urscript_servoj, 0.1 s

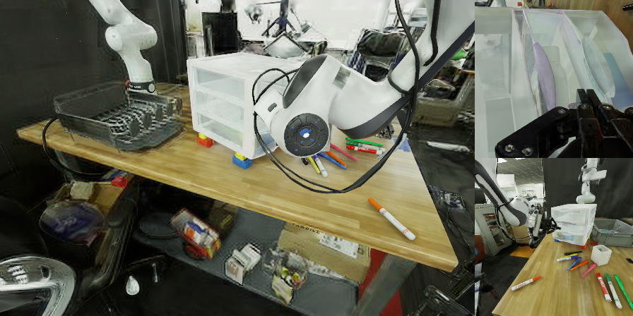R joints 28 36 -6 -114 -112 128 61, 693 117 168, 80 -49 -34, -29 18 -94, 0. Camera 180 530 445, 74 -39 -54, -46 -89 1
servoj([0.4944, 0.6309, -0.1079, -1.9943, -1.9527, 2.2268, 1.0631])
rq_move(255)

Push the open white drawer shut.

servoj([0.5382, 0.5417, -0.1208, -2.1327, -1.9944, 2.1087, 1.1297])
rq_move(162)
